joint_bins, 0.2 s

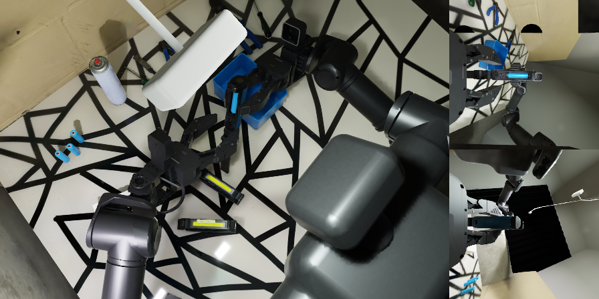R joints 10 -22 -13 -116 -47 27 82, 346 -114 316, 6 95 30, 97 2 -23, 35. L joints -43 51 -49 -123 65 37 -32, 338 -68 283, -6 -95 -32, -97 -2 23, 61. Camera 130 190 1201, 18 -22 -96, -78 -63 0

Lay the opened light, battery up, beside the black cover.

128 128 128 128 128 128 128 0 127 118 124 130 125 130 134 146
